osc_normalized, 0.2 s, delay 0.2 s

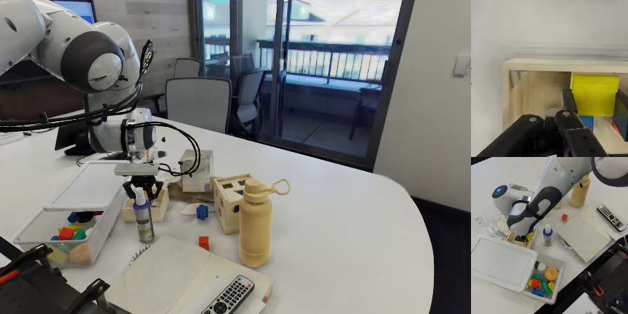R 571 161 50, -18 -9 -98, -52 85 2, 32. Camera 7 -536 648, 78 45 -44, 50 -87 -1

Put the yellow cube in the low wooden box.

[0.000, 0.001, 0.003, 0.000, 0.000, 0.000, 1.00]
